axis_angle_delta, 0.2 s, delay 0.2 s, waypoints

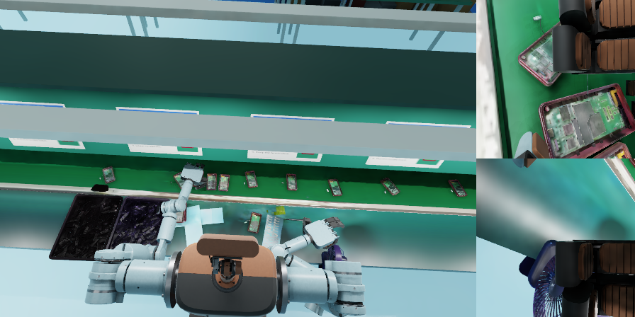R 276 -418 130, -2 -3 -100, -3 100 -3, 145, tips -79 -43 124, -126 -204 92, -101 -217 86, -14 -82 62, 5 -92 52. L 592 219 27, -12 22 -97, 97 24 -6, 106, tips -71 58 116, -104 184 107, -75 188 107, -12 82 61, 8 92 53. Camera -143 -18 1338, 57 0 -82, 4 -100 3

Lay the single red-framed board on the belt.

right gripper: 14.5; index: 0.0 0.0 0.0; ring: 0.0 0.0 0.0; little: 0.0 0.0 0.0
left position: 0.0 -0.1 -0.7; rotation: 0.76 -0.49 -0.43 0.2; gripper: 9.9; thumb: -0.1 0.0 0.0; index: 0.0 0.0 0.0; middle: 0.0 0.0 0.0; ring: 0.0 0.0 0.0; little: 0.0 0.0 0.0
